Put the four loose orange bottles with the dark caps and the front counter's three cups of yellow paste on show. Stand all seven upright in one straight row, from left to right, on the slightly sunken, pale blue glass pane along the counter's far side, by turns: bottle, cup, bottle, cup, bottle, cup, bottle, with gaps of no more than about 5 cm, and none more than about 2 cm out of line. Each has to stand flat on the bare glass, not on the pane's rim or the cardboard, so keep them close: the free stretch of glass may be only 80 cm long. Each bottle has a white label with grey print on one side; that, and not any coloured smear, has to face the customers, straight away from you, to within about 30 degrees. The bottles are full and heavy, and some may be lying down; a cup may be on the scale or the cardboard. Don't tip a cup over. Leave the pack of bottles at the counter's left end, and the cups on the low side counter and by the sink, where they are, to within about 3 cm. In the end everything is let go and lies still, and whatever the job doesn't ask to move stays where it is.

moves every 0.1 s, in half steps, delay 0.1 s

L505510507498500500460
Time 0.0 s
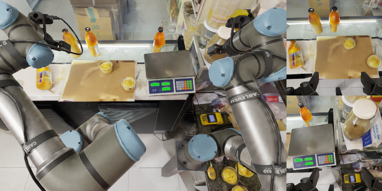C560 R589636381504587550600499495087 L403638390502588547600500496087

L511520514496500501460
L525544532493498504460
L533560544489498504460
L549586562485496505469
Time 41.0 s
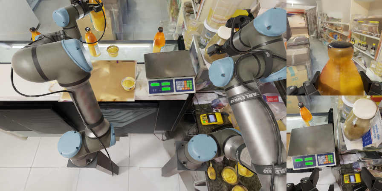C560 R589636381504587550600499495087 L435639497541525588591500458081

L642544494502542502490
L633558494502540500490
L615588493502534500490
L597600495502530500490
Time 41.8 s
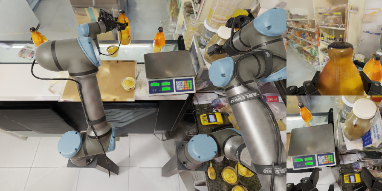C560 R589636381504587550600499495087 L472672495571525566568499427081

L504620497
L502604500
L500568500
L500548500
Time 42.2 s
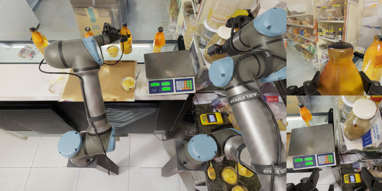C560 R589636381504587550600499495087 L473694495571525566568499427081

L502516500
L502504500
L500494500
L500494500
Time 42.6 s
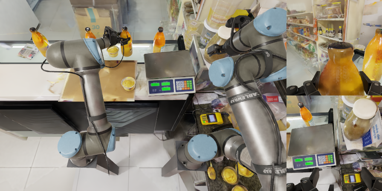C560 R589636381504587550600499495087 L473699495571525566568499427081

L500494500
L500494500
L500496500
L500496500
L500496500
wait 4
L500506500
L500514500
L500520500
L500526500
L500518500
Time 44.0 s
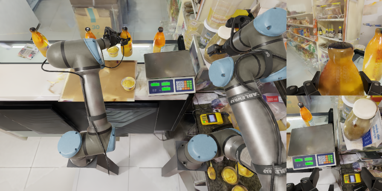C560 R589636381504587550600499495087 L473699495571524566568500427081

L500512500
L500508500
L500508500
L500506500
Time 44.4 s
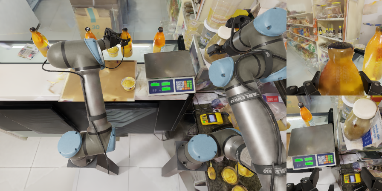C560 R589636381504587550600499495087 L473701495571525566568500427081

hold
hold
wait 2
L500500500500502500514
L500500500500502500507
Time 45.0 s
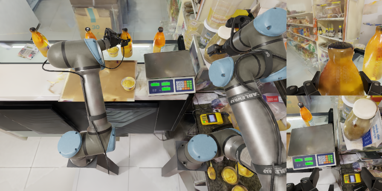C560 R589636381504587550600499495087 L473702495571525566568500426081

L500500500500500500507
L498500500500498500505
L493492495
L487484488
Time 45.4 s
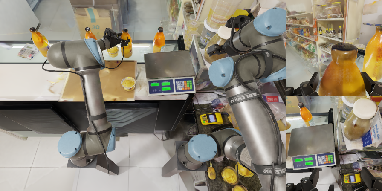C560 R589636381504587550600499495087 L473701495571524566568500426087

L473460475
L462444465
L439428451500498500500
L421424442500496500500
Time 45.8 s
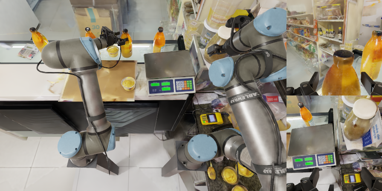C560 R589636381504587550600499495087 L468694490571525566568500427087

L394442440500486500500
L380464442500480502500
L366498453500474502500
L362512462500472502500
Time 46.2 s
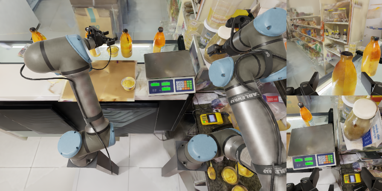C560 R589636381504587550600499495087 L449686480565525572574500433087

L358520475500470500500
L358514485500472500500
L359508500502476500500
L363506509502478500500
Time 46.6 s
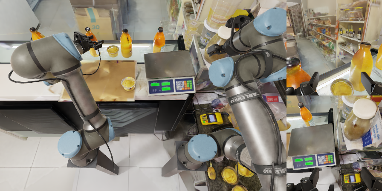C560 R589636381504587550600499495087 L426688476552525581584500446087

L381504516502482498500
L399502516500486500500
L431500512500492500500
L453500507500494500500
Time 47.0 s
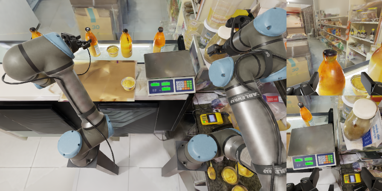C560 R589636381504587550600499495087 L402689478542524588590500457087

L478502502
L490502502
L498502500
hold
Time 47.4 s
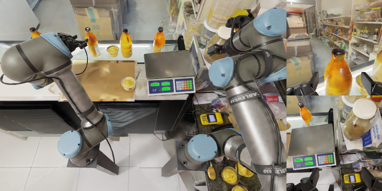C560 R589636381504587550600499495087 L397689479540524588591500459087

hold
L504504509
L510506518
L521512543
L528516558500502500500
L535524573
L537528574500504500500
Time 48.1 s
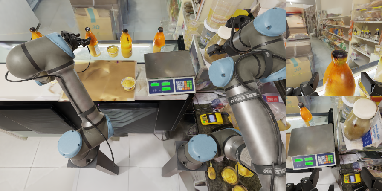C560 R589636381504587550600499495087 L401691487540524588591500458087

L531538561
L521542545
L513540524
L509532515
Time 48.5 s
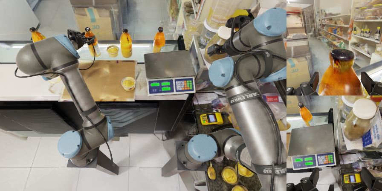C560 R589636381504587550600499495087 L406698497542524588590500457087

L505518505
L503508504
L502500502500500500460
L502500502500500500460
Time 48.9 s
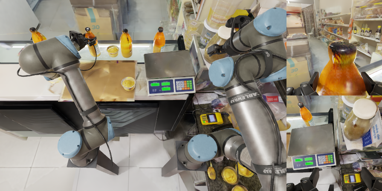C560 R589636381504587550600499495087 L406701498542524588590500457087

L502500500500500500460
L500500500500500500460
L500500500500500500460
L500500500500500500460
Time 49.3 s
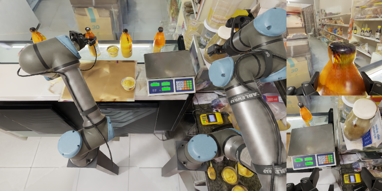C560 R589636381504587550600499495087 L406701498542524588590500457084

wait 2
L500488500
L498474500
L482464500500484500490
L463460499500468500490
L440472496500448500490
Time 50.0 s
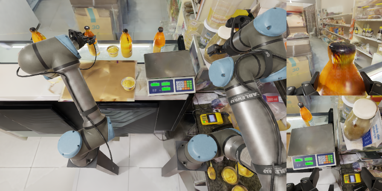C560 R589636381504587550600499495087 L404698498537525590593500462084

L428482496502440502490
L419490494502430502490
L415488494502424502490
L417488492502422500490
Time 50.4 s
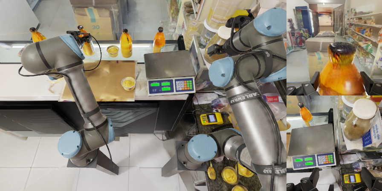C560 R589636381504587550600499495087 L391696498499525597600500501084

L419486494502422502490
L424488495502422502490
L427494494500422502490
L429494492502422500490
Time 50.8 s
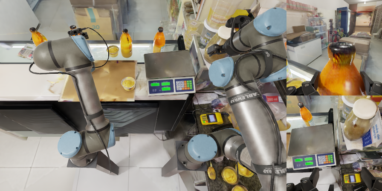C560 R589636381504587550600499495087 L376695496452525584587501549084

L431494491502422500490
L433494491502422500490
L435496491500424500490
L443496491500434502490
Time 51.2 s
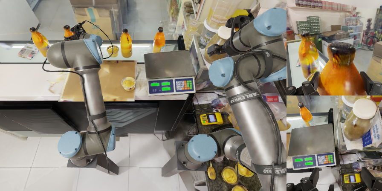C560 R589636381504587550600499495087 L364695495418525551553500585084

L452494493502446502490
L469498496502464502490
L479504496502476500490
L491504498500490500490
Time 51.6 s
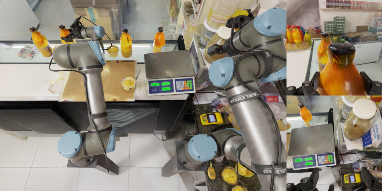C560 R589636381504587550600499495087 L355695494406524523523500597084

L496498499
L498494500
L498496500
L498496500
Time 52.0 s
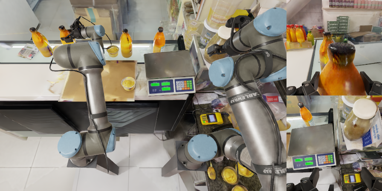C560 R589636381504587550600499495087 L355696493405524520521500598084

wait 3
L500508500
L500516500
L500524500
L500526500
L500518500
L500508500
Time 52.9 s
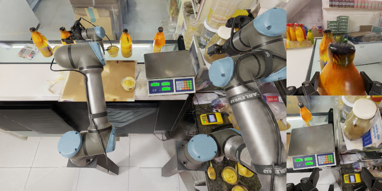C560 R589636381504587550600499495087 L355700493405524520521500598084

hold
hold
L500500500500498500514
hold
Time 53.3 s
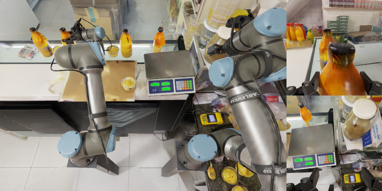C560 R589636381504587550600499495087 L355700493405524520521500598084

hold
hold
L510494498
L520484496
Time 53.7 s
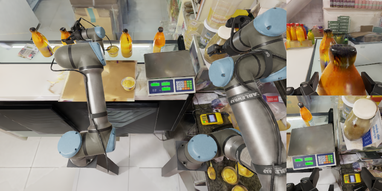C560 R589636381504587550600499495087 L355700493405524519520500598087

L540462488500502498500
L555444481499502496500
L576448452494510479500
L586464428491516463500
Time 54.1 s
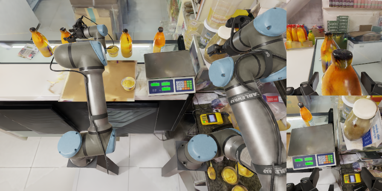C560 R589636381504587550600499495087 L362694491406527520521501598087

L591496402484524448460
L586516397480526443460
L598530399477524447460
L608528405478518453460
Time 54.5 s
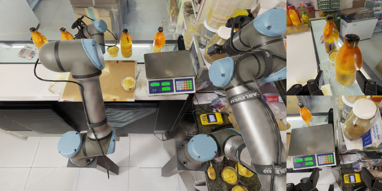C560 R589636381504587550600499495087 L378693474423557528536502593064

L625528420479510465470
L630528427480506469479
L633526433483506475490
L633526431483506475500
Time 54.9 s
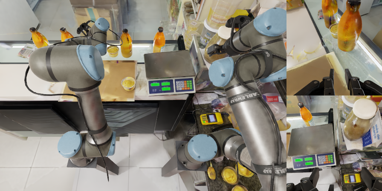C560 R589636381504587550600499495087 L401699460440576524543505590026

L633524431481506475500
L633524433479506476500
L633524433479506476500
L633524433479506476500
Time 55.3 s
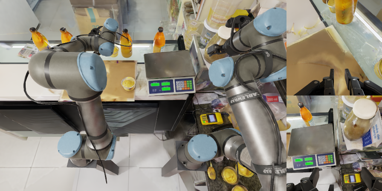C560 R589636381504587550600499495087 L422703449452586517547509588026

L633524433479506476500
L633522433479508476500
L633522433477508478500
L633522433477508478500
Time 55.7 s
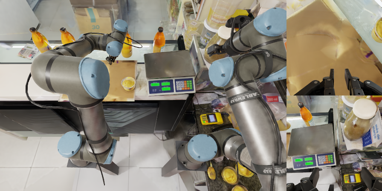C560 R589636381504587550600499495087 L450709435468595505554513583026

L629524433477508478500
L628526434477508478500
L611522441478508484500
L596518450481506487500
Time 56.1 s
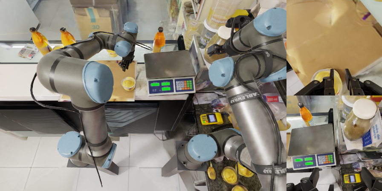C560 R589636381504587550600499495087 L473713423482598493561517578026

L564512465488504490500
L546510476490502492500
L520506488
L509504494
